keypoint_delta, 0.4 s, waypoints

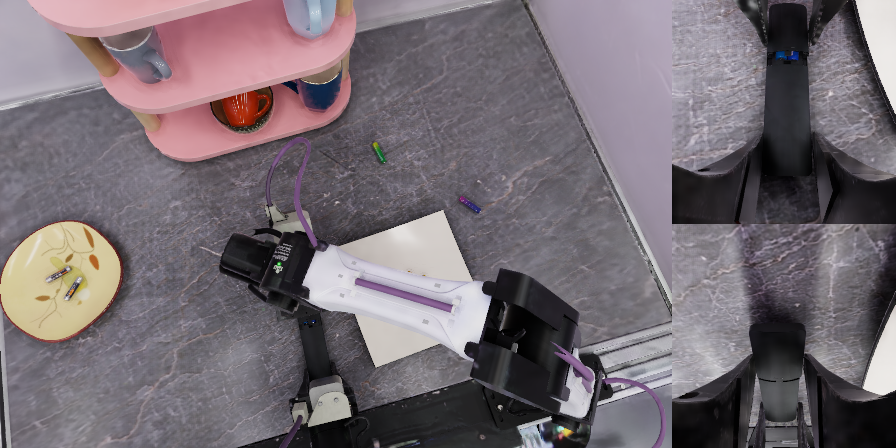R -44 722 68, -3 99 10, 98 0 22, 37. L -21 727 -38, -20 37 91, 98 -1 22, 38. Camera 746, 1 96 28, 100 -1 0

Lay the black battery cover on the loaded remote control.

R499506500538500507465499491 L500500500463500492537499509
